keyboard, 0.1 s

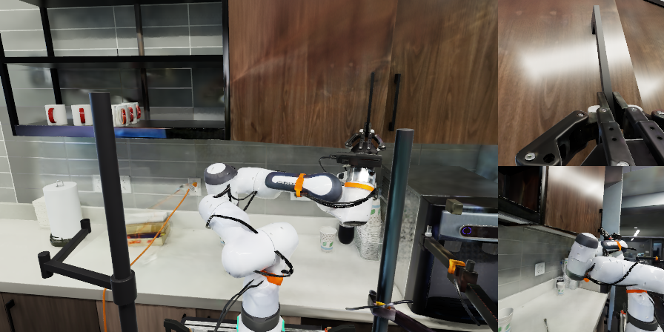R 412 131 1027, 24 -81 53, 91 0 -42, 11. Camera 827, 0 26 97, 100 0 0

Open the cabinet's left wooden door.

> x11
